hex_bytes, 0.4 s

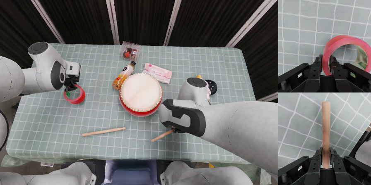R 189 785 112, -6 93 -37, 42 -31 -85, 14. L -354 771 345, 0 100 -1, 5 -1 -100, 14. Camera 848, 1 93 37, 100 -1 0

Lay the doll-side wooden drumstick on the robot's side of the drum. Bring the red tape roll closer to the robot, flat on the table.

54679F87378480B832FFF94DA17813800800800FFF
